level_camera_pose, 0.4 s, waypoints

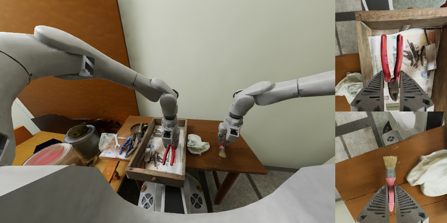R 352 512 437, 5 99 11, -92 0 39, 16. L 14 495 403, 3 100 8, -98 1 19, 49. Base. Camera 582, -1 51 86, 100 1 0
R588628359505599511408500539016 L504624351503600508402501519049 B500500500

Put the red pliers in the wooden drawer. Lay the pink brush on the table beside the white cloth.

R592633359505599512409499541010 L507630349502600508402501518044
